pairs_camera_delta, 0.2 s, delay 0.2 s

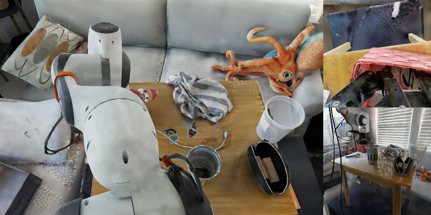R -195 19 899, -16 63 76, 12 -75 65, 24. Camera 800, 1 -54 -84

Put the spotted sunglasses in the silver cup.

position x=+3 y=-4 z=-5 rotation rx=+0.0 ry=+0.0 rz=+0.0 grip=+1
